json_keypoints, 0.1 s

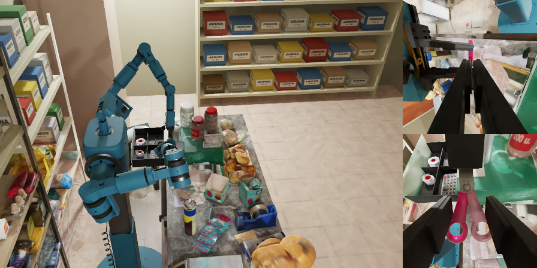R 321 134 234, -3 74 -67, 100 -2 -6, 34. L 321 174 264, -6 -67 -74, -5 74 -67, 3. Camera 341 -1552 1530, 8 81 -58, 100 -9 0
{"right": {"points": [324.5, 45.1, 314.8, 294.0, 134.2, 235.6, 348.4, 133.4, 232.5]}, "left": {"points": [328.3, 254.9, 352.3, 320.8, 182.7, 256.1, 322.0, 165.4, 271.8]}}

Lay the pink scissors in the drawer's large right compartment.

{"right": {"points": [324.5, 45.1, 314.7, 275.2, 134.5, 236.7, 367.1, 133.2, 231.3]}, "left": {"points": [328.3, 254.9, 352.3, 320.9, 181.5, 257.2, 321.9, 166.7, 270.6]}}
